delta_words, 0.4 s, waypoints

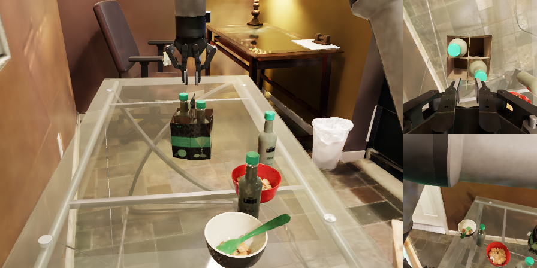R -26 262 859, 0 100 -1, 100 0 -7, 21. Camera 497, 0 45 89, 100 0 0

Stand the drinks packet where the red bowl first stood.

R left 1 down 52 away 21 tipaway 0 close 1
